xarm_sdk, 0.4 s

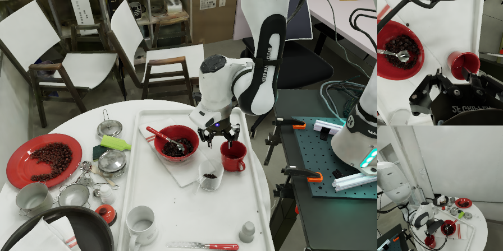R 382 -90 103, -13 -1 -99, -99 5 13, 55. Camera 461 573 875, 3 -70 -71, -100 -5 0
arm.set_servo_cartesian([382.5, -90.0, 102.7, 172.6, -1.1, -92.6])
arm.set_gripper_position(556)

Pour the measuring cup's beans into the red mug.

arm.set_servo_cartesian([411.3, -30.7, 141.6, 171.1, -15.1, -104.9])
arm.set_gripper_position(546)
